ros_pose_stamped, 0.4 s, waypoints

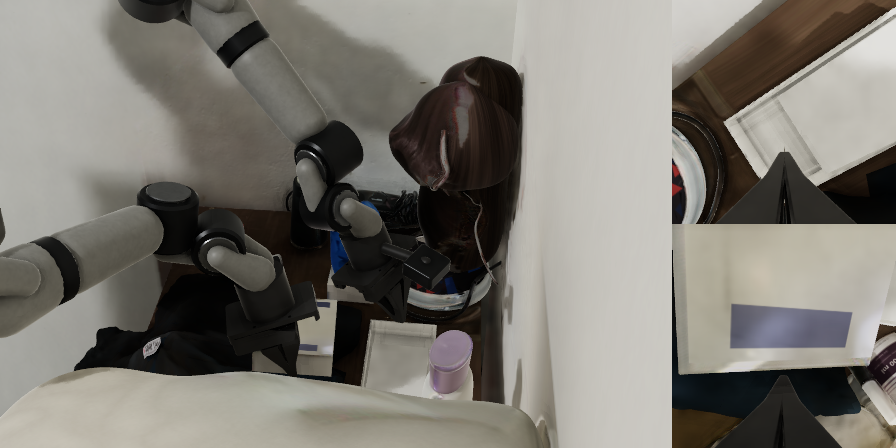R 439 -107 103, 27 -7 -96, 93 28 24, 0. L 549 41 72, 37 -7 -93, -53 -83 -15, 0. Camera 597 -948 934, -10 80 -59, 99 13 0
right_pose: {position: {x: 0.4389, y: -0.1075, z: 0.1033}, orientation: {x: 0.599, y: 0.788, z: 0.051, w: 0.130}}
right_gripper: {position: 0.0000}
left_pose: {position: {x: 0.5495, y: 0.0410, z: 0.0720}, orientation: {x: -0.938, y: 0.289, z: -0.191, w: 0.022}}
left_gripper: {position: 0.0000}

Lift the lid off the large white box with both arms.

right_pose: {position: {x: 0.4389, y: -0.1076, z: 0.1033}, orientation: {x: 0.599, y: 0.788, z: 0.051, w: 0.130}}
left_pose: {position: {x: 0.5542, y: 0.0550, z: 0.0705}, orientation: {x: -0.939, y: 0.286, z: -0.189, w: 0.037}}
